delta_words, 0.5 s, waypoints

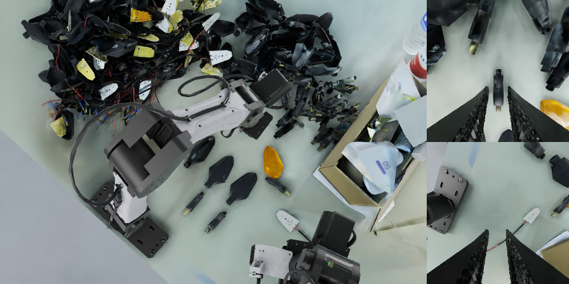R 154 940 -37, -13 99 -1, 16 3 99, 31. L 85 1037 305, 11 98 15, 79 1 -61, 33. Camera 1052, 0 97 24, 100 0 0

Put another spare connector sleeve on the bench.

R right 5 up 8 tipaway 2 cw 1 tipright 1 open 1 L right 0 tipaway 0 close 1
